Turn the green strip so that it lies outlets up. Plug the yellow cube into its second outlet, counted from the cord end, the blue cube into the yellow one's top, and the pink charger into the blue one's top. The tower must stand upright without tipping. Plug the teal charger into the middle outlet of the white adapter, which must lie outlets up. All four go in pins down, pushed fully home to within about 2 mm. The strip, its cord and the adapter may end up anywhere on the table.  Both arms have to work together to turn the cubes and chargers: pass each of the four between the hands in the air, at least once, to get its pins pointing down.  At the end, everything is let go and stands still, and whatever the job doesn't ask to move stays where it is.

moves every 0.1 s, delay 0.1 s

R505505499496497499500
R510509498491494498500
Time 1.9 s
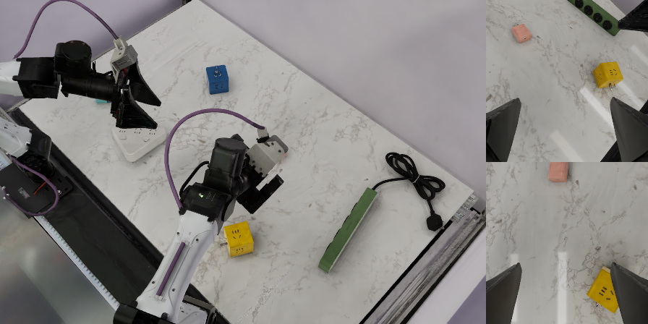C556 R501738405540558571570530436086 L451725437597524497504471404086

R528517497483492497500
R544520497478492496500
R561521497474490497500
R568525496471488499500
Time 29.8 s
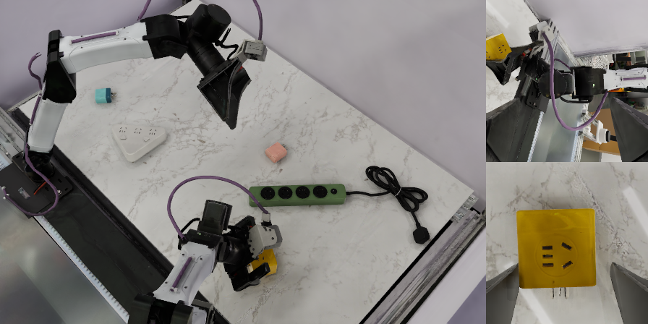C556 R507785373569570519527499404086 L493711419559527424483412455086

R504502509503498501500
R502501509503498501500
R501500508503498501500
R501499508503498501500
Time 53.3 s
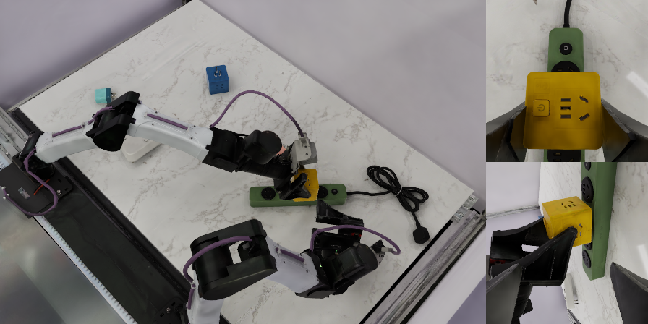C556 R545768395516533593496595468086 L540776421590544506506501400060

L462582503503502527490
L468574503503501524490
L473565502503501520490
L482543501502501513490
L491522501501501506490
L495510500501501502490
L500498500500501499490
L500498500
L500498499
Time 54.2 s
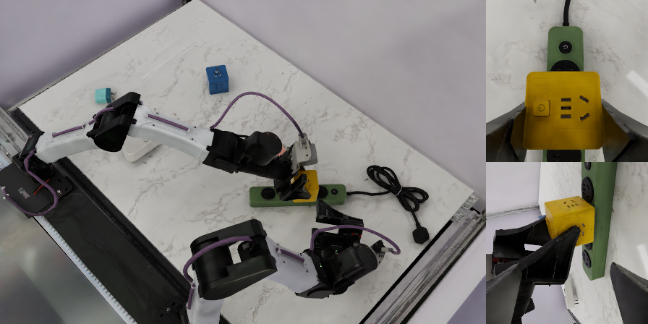C556 R545768395516533593496595468086 L541776421590544506506501400060

L499498499
L499498500
hold
hold
L500498500
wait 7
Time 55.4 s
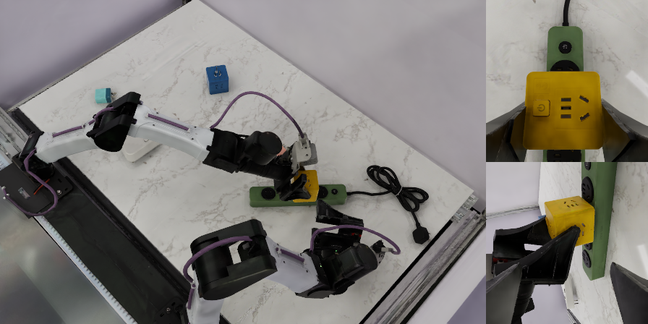C556 R545768395516533593496595468086 L541776421590544505505501400060

hold
L499499499500500500523
L499499500500500500523
L499498500500500500522
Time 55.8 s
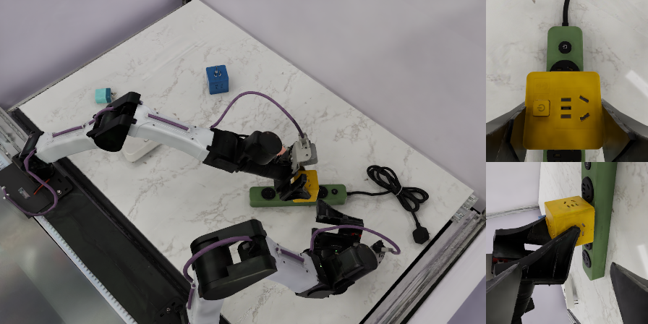C556 R545768395516533593496595468086 L541776421590544505505500400070

L499497501
L499494501
L499492501500499499500
L494489501
L489485501
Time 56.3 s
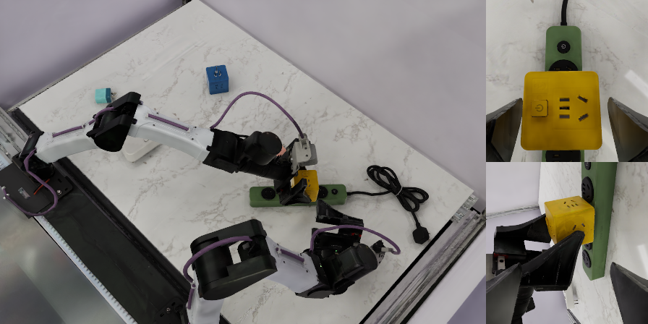C556 R545768395516533593496595468086 L541777421590544504504500400081

L477475500
L471458499500499497500
L465441502500499497500
L464431505500500496500
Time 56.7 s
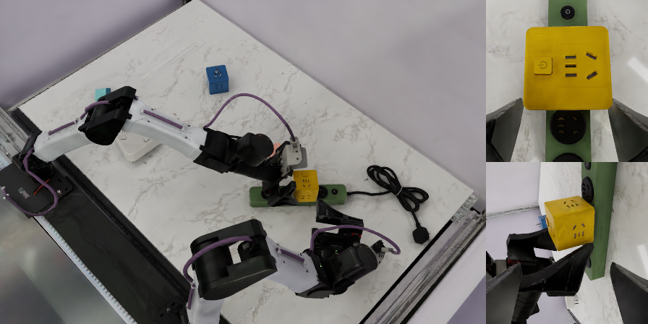C556 R545768395516533593496595468086 L532779422587550504504501400081

L462431515501500498500
L458440526502501502500
L458450541502501506500
L457459558503500508500
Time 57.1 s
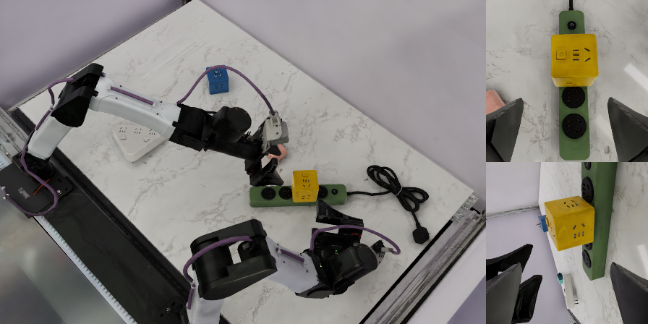C556 R545768395516533593496595468086 L521757425589545503503501400081

L455469569503499509500
L452476570502500510500
L452484567501501509500
L453488565501502508500
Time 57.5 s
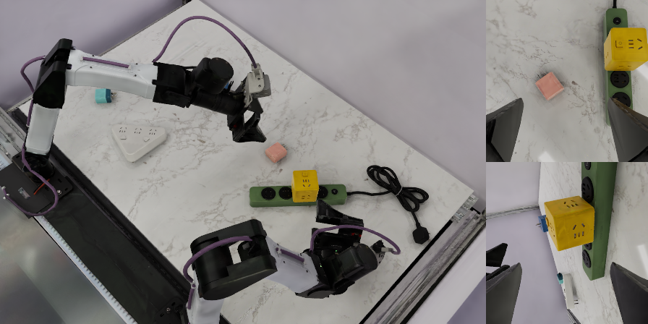C556 R545768395516533593496595468086 L510745448587548508507503400081

L453498565500502507500
L454504565500503506500
L455513564500503505500
L457519563500503504500
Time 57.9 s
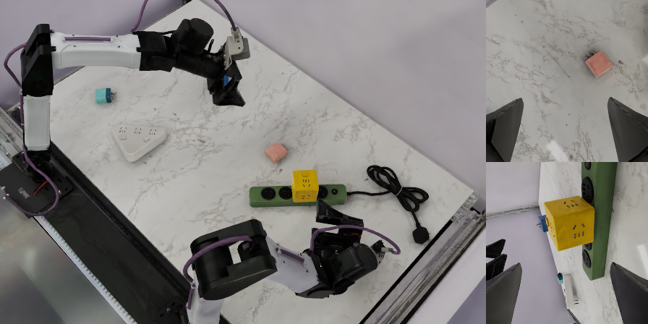C556 R545768395516533593496595468086 L497742473585551511510503401081

L459526560499503502500
L463529559500503500500
L466532557500503498500
L470534557501503496500
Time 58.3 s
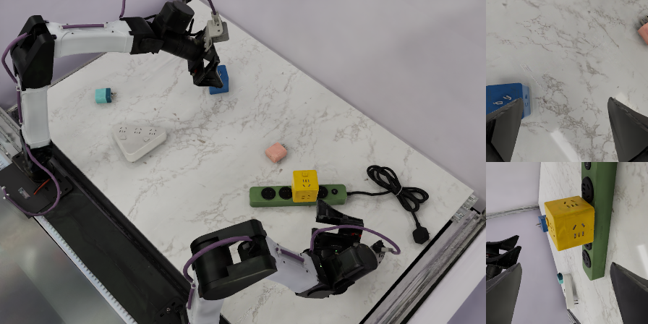C556 R545768395516533593496595468086 L482753496582555513514502401081

L475542552500502497500
L478554548499502499500
L483561535497501501500
L486560523497501502500
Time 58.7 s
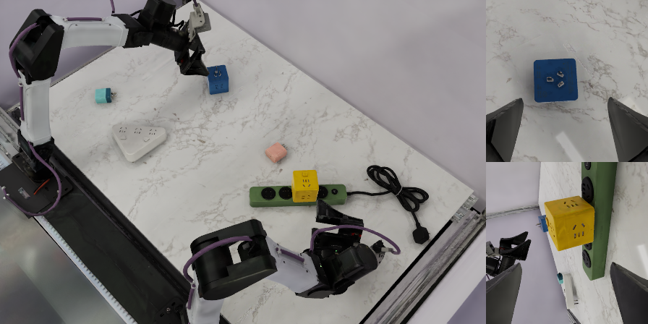C556 R545768395516533593496595468086 L472764515583553516517502402081

L492545509497502501500
L497533502498503501500
L501519498498503500500
L502514496498503500500
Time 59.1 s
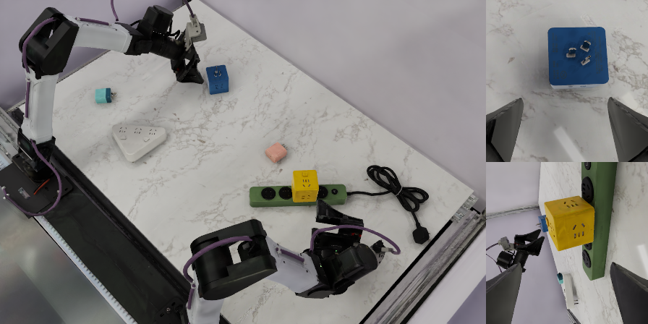C556 R545768395516533593496595468086 L468776519582555515518501402081

L501512495498502501500
L500513495497502502500
L499514495497501502500
L499514495496501502500
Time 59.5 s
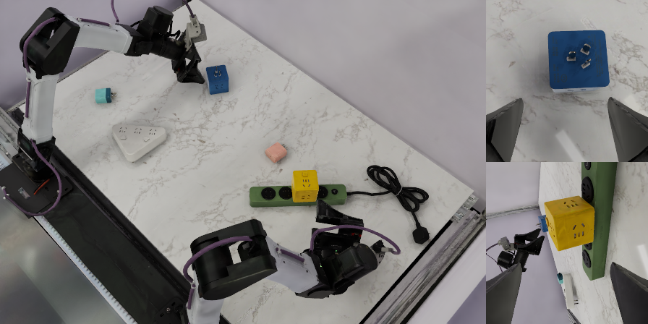C556 R545768395516533593496595468086 L469776520583553515517501401081

L499513495497501502500
L500509496497501502500
L499504497
hold
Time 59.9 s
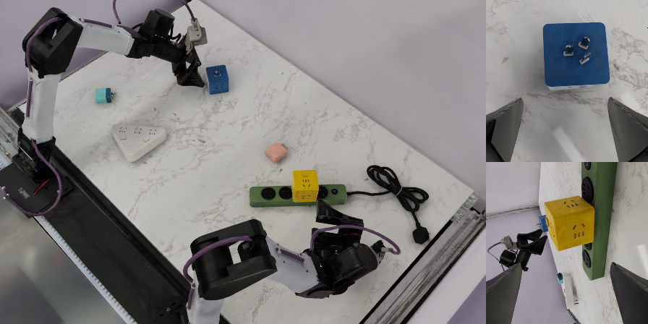C556 R545768395516533593496595468086 L468780519583555514517500401081

hold
hold
hold
hold
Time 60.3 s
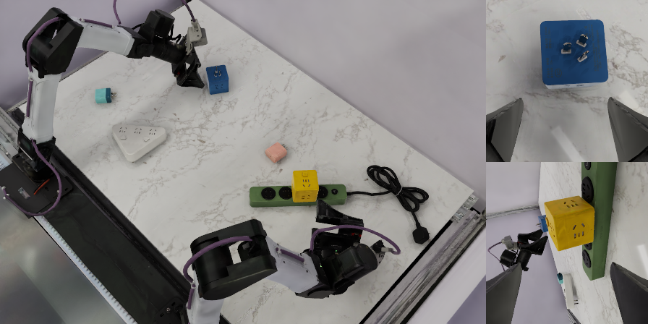C556 R545768395516533593496595468086 L468780518582555513516499401081

L501498501
L501497501
L502497502
L502497502
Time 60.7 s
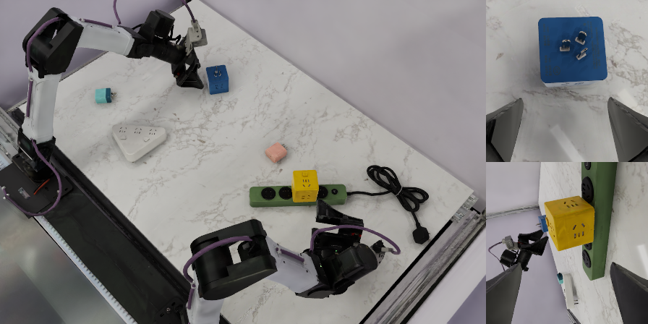C556 R545768395516533593496595468086 L468781518582556512516498401081

L500497500500499503500
L498497499498498507500
L501491499498497513500
L504486499498495517500
L509490496499495525500
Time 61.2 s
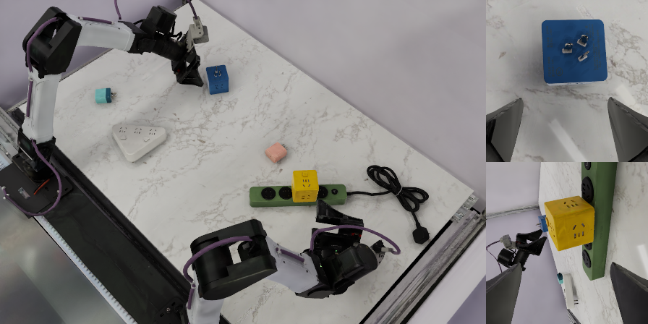C556 R545768395516533593496595468086 L468777519579560512517497402081

L508500492498494531500
L504521492498494535500
L497537491498493537500
L496545494498494531500
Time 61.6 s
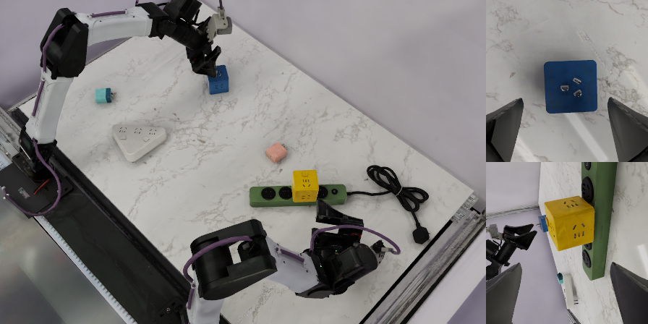C556 R545768395516533593496595468086 L478771519566573515519503402081

L499544498500496523500
L498534500500497515500
L499525502501497510500
L499514503502498506500
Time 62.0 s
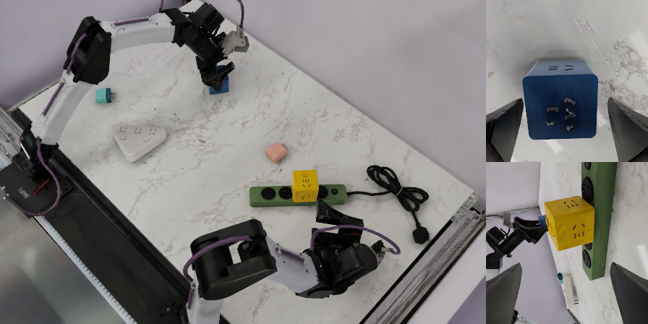C556 R545768395516533593496595468086 L480784518550586514520504402081

L500508503502498504500
L500504501502499503500
L500503500502499503500
L499503500502499503500
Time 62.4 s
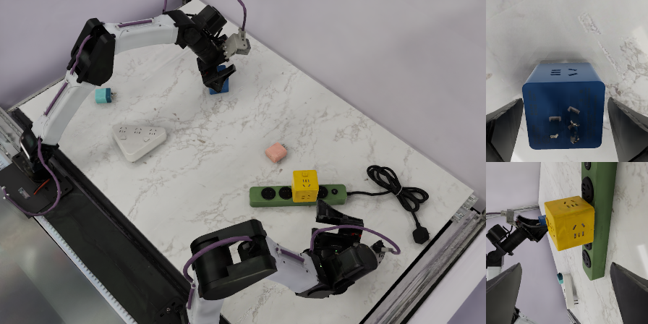C556 R545768395516533593496595468086 L480786519548586514520505402081

L499504499502499503500
L499504499502499503500
L500503499
L499503500
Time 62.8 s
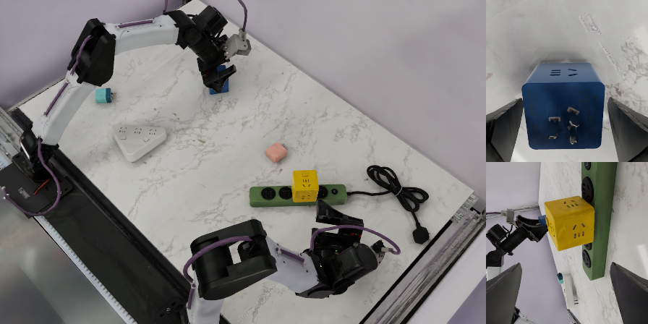C556 R545768395516533593496595468086 L480786518547587515521506402081

L499501501
L499500502
hold
hold
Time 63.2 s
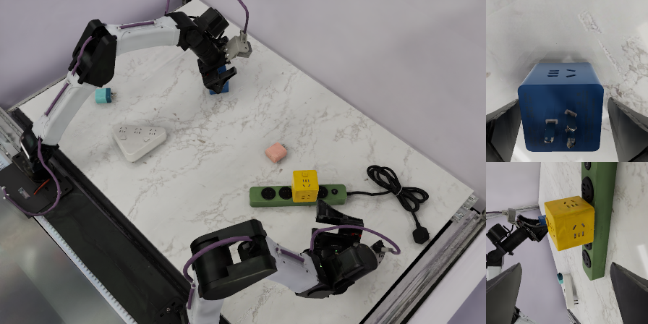C556 R545768395516533593496595468086 L480786518545588516521507402081

hold
hold
hold
R494495502500499505500 L499500500500500499460
R488491505499498509500 L499500500500500499460
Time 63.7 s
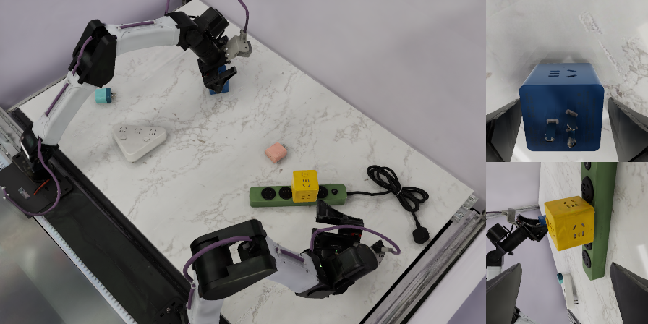C556 R545768395516533593496595468086 L480786518546588516521507402076

R481474512500494512500 L499500500500500499460
R476457521501491513500 L499500500499500499460
R470436532502487513500 L499500499499500500460
R463426537503485516500 L499501498499500500460
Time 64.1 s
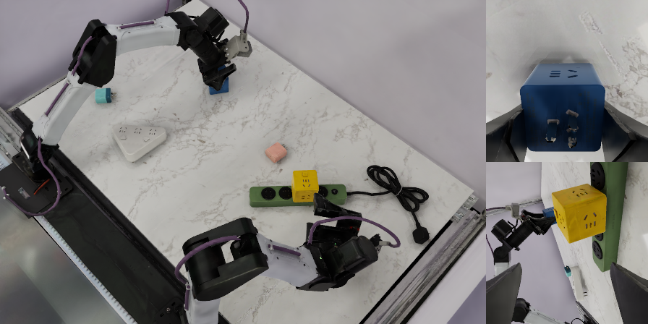C556 R541762399510534593491594466086 L480786518546588516521507402060

R456425539502483519500 L498499496
R452427539501483523500 L496497496498500501490
R450432539499482525500 L497488496
R449433539497481525500 L497479495
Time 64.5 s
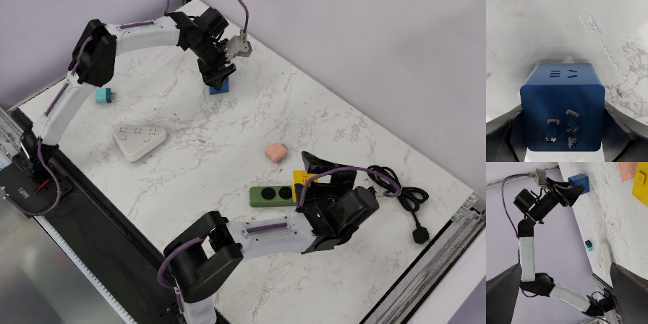C556 R532739412492531595488594468086 L480786518546587516521508402060

R448436541496480525500 L503462496498497495490
R448441543494479526500 L511447499500495488490
R446453545491478528500 L510436494501492481490
R445457546489477529500 L507423487501491475490
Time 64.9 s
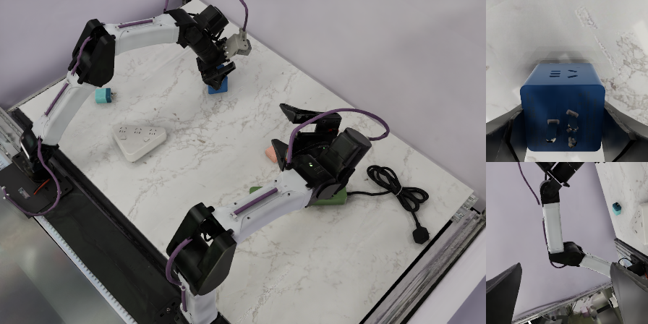C556 R518716427469528591483592466086 L479784517545588515523504403060

R446462546488477527500 L503409477500489466490
R447466545488477526500 L506400474500487458490
R452474542488479523500 L508397471498487451490
R456481540488481520500 L510398469496487448490
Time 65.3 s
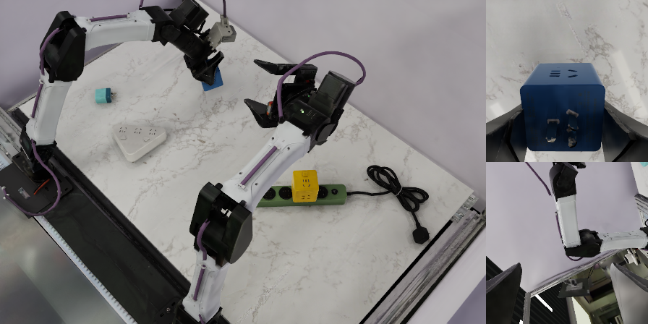C556 R503703444444525579477587456086 L474768508561577518534495406060

R462489536491486515500 L511397468493490446490
R465494534493489512500 L510395465491493445490
R467501526493493510500 L508392464490498445490
R469502523495495507500 L504389460490502445490
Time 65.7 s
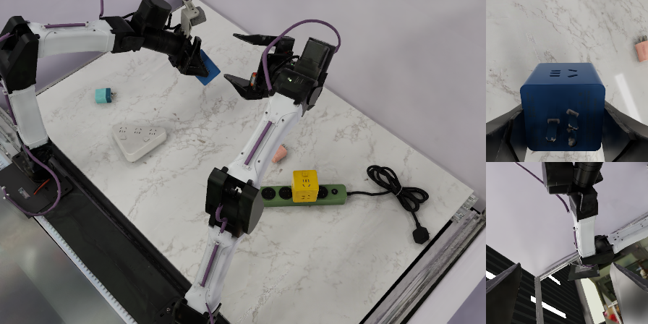C556 R491699457431522569476583449086 L472749496584549522539471413060

R474505516495496506500 L501387458490506446490
R480507514496497504500 L497387455490509446490
R489510511496499503500 L495394456491512451490
R495511509496500503500 L493401457492514456490
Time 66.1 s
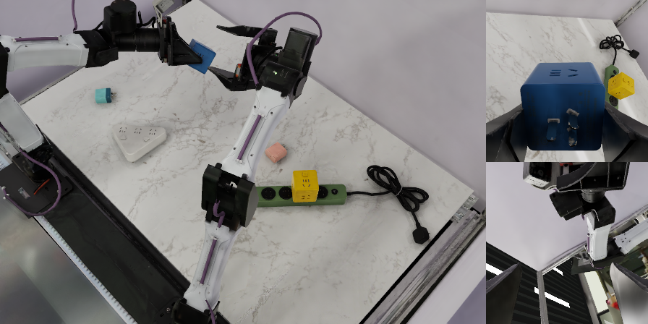C556 R483698461427521565475581447086 L471727485598512518521446418060

R498511508496500502500 L494420465496512466490
R498507506497500502500 L494439473498509475490
R497504504 L495456481501506483490
R497504504 L496467488502503488490
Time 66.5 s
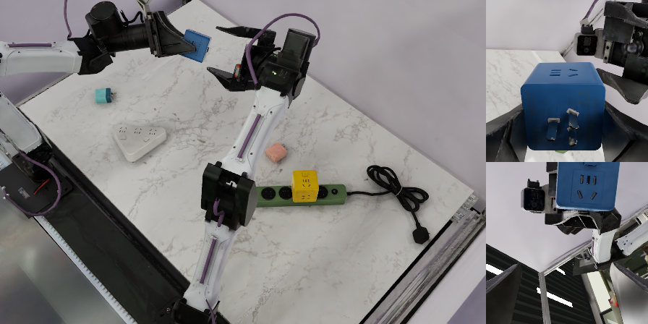C556 R483700462427521565474580446086 L470711477599486509498437422060

R497505504 L496472492503502490490
R498505503 L496475493503501492490
R499505503 L497477493503501492490
R501503502 L497478494503501493490
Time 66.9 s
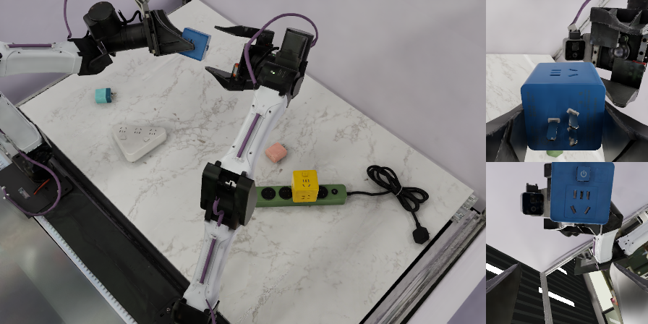C556 R482700463427521565474579445086 L470709476598483507495437423060

R501502501 L497479495503500493490
L497484497503500495490
L498489499502500497490
R500498499 L500495501
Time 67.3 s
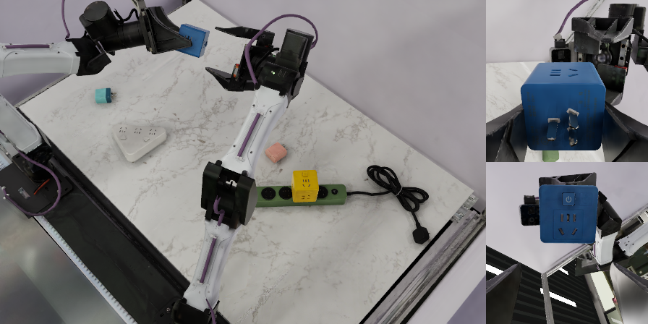C556 R482701463427521564473578444086 L469704474597477506491439421060

R500498499 L501499502
R500498499 L502500502
R500498499 L501500502
R500498499 L501500502
R500498499 L501500502
R500498499 L501500502
R500498499 L501501501
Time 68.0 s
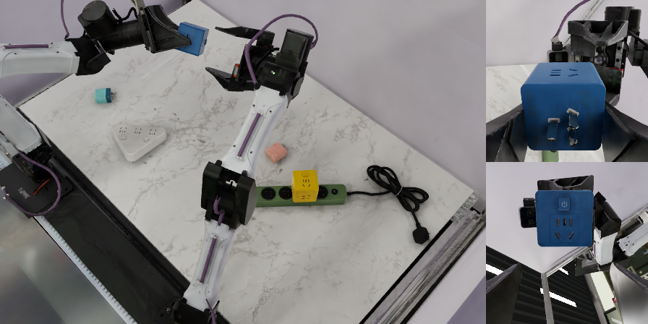C556 R482701463427521564473578444086 L469703474597476506490440421060

R500498499 L501503501
R500498499 L501504501
R500498499 L501504501
R498498503500502499500 L501504501
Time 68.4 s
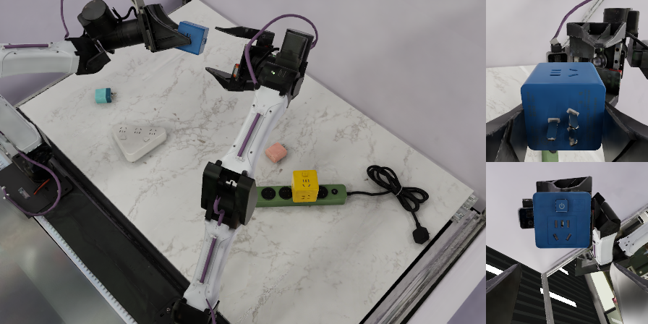C556 R482701463427521564473578444086 L469702474597476506490440421060

R497497507501504499500 L501503501
R491497512500505498500 L501502501
R484497515500505498500 L501502501
R477494515501504498500
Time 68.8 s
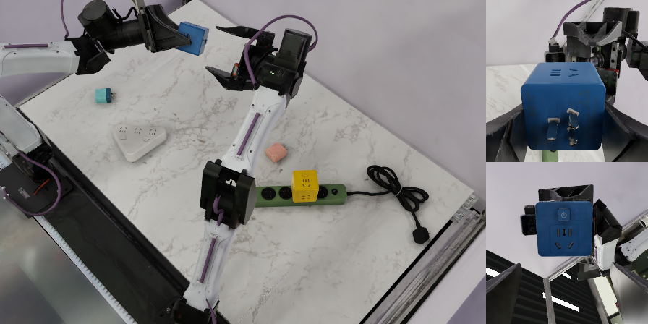C556 R482703466429523566472577443086 L469703474597477506490440421060

R474495515501503499500
R476498516501503499500
R479496515502503499500
R481496515503502499500
